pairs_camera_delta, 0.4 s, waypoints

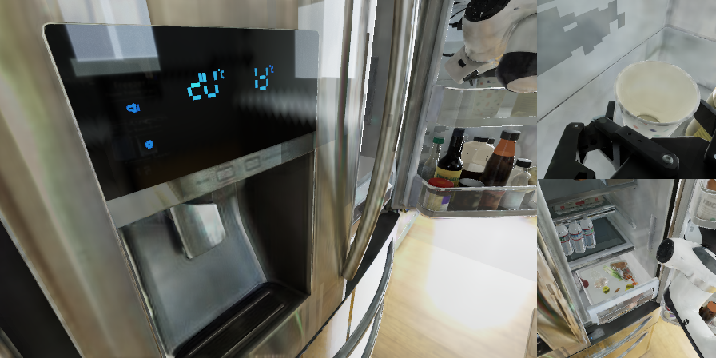R 626 -266 723, 66 17 73, 68 29 -68, 88. Camera 497, -5 -90 -43

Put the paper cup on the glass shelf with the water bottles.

position x=+1 y=-4 z=+16 rotation rx=-0.9 ry=+0.0 rz=+1.2
